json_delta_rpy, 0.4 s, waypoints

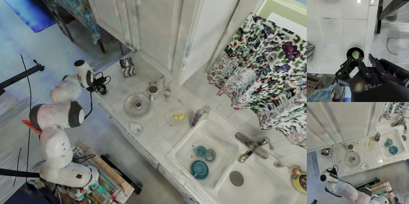R 510 406 289, 4 -1 -100, -100 6 -4, 34. Camera 240 -392 1438, 36 28 -89, 61 -79 0

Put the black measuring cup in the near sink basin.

{"arm": {"position": {"x": 1.9, "y": 5.5, "z": -30.5}, "rotation": {"roll": 0.2, "pitch": 0.6, "yaw": -0.1}, "grip": 0.36}}
